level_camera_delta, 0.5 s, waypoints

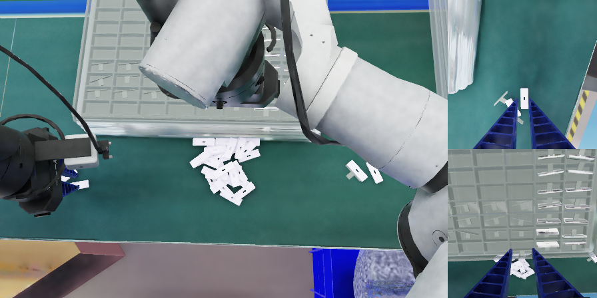R -31 609 228, 1 98 20, 100 0 -5, 32. L -295 686 130, 21 98 4, 17 0 -99, 17. Camera 715, -8 97 25, 100 8 0

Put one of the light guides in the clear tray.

R499503501500500500494 L496507497500500500501
